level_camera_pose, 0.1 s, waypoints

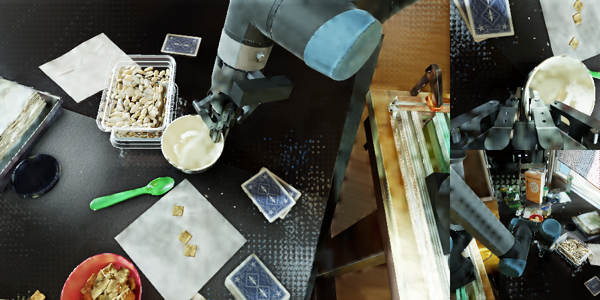R -11 493 293, -23 93 -29, -85 -34 -41, 8. Camera 553, 0 89 46, 100 0 0
R497623323477593471415466459008

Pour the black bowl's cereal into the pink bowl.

R498624323477593471415467459022
